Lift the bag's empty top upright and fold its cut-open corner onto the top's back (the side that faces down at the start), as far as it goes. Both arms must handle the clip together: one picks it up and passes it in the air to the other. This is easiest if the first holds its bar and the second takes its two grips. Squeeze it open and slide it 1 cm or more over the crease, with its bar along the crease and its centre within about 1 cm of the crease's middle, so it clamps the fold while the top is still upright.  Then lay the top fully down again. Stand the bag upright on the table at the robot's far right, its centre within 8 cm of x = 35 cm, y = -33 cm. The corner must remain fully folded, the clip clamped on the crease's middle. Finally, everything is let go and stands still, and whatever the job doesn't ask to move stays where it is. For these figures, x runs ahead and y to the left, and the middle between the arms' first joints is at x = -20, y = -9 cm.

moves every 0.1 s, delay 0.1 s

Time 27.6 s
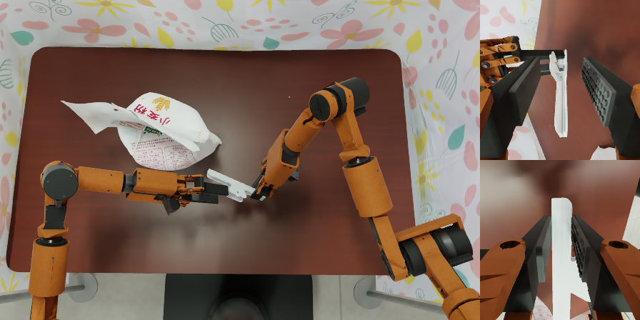C576 R512745288470591472484466407017e575694249 L497734284588548497453585477039e417708212

L517509497e501500500
L503502500
hold
hold
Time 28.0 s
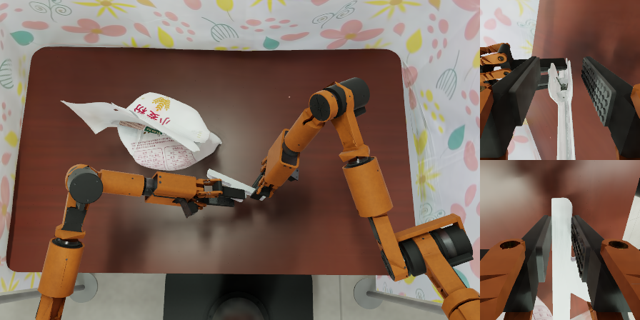C576 R512745288470591472484466407017e575694249 L502737283587549496452585478039e417709211

hold
L500500500500500500477
L500500501500500500477
L500500501500500500485e489501503
Le489501502
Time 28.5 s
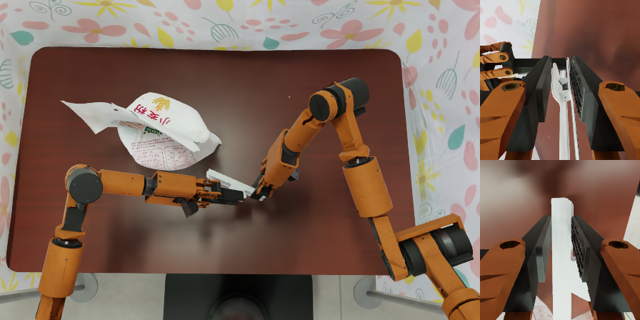C576 R512745288470591472483466407017e575694249 L502736283587548496452585477018e417709211

hold
hold
R500500500499500500515
R500500500499500500515
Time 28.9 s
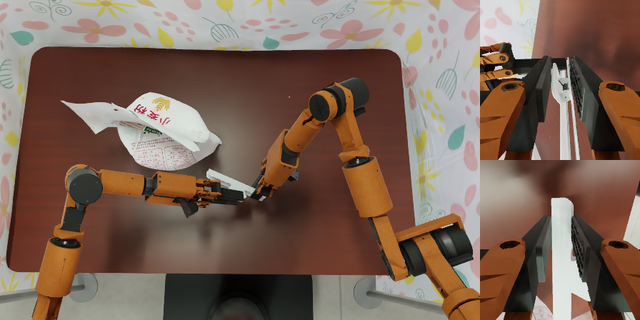C576 R512745288470591471483466408020e575694250 L502737283587549496452585478018e415709212

R500500500500500500512
hold
hold
hold
